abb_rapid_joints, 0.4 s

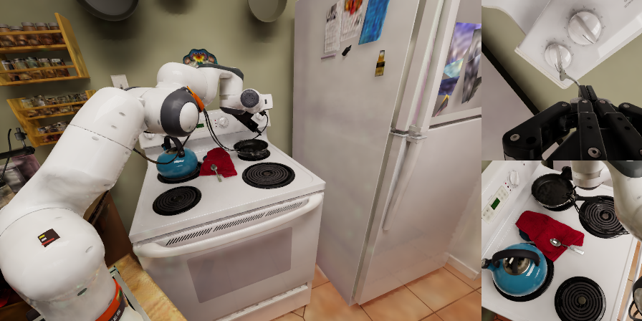R joints 6 45 11 -62 83 165 -55, 924 210 256, 81 51 -28, -23 73 64, 3. Camera 39 -435 462, 67 60 -43, 64 -77 -9
MoveAbsJ [6.3,45.1,11.4,-61.8,83.4,165.2,-55.1], vmax, fine, tool0;
g_MoveTo 3.0;

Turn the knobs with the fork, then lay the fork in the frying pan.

MoveAbsJ [6.1,45.5,10.8,-61.0,83.3,164.3,-45.2], vmax, fine, tool0;
g_MoveTo 0.4;
